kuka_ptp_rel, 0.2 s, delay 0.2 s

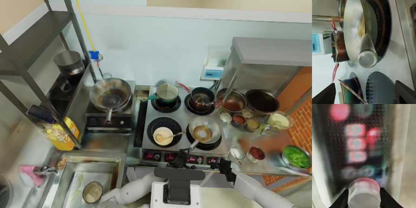R joints 6 -84 36 118 1 -32 3, 468 -407 -43, 71 0 -70, 70 -6 71, 35. L joints 15 24 -54 -133 -73 33 54, 426 -110 154, 74 -54 -40, -38 15 -91, 65. Camera -42 76 1209, 64 3 -77, 7 -100 2

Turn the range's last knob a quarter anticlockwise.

R: PTP_REL {A1 -0.09, A2 0.07, A3 -0.02, A4 -0.03, A5 0.06, A6 0.01, A7 0.02}
R: GRIP(52.0)
L: GRIP(66.2)
